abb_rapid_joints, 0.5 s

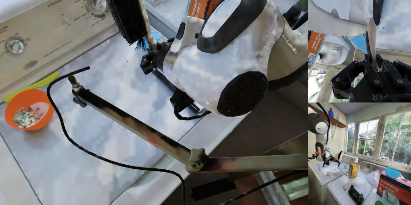R joints -6 30 66 -132 -111 119 114, 456 -425 115, 11 -81 -57, 94 27 -21, 23. Camera 566 -62 533, -13 -44 -89, -96 28 0
MoveAbsJ [-5.9,29.5,66.0,-131.9,-111.1,119.1,114.1], vmax, fine, tool0;
g_MoveTo 23.3;

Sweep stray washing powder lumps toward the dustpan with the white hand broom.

MoveAbsJ [-5.0,30.5,64.9,-131.8,-112.2,118.7,114.8], vmax, fine, tool0;
g_MoveTo 0.0;
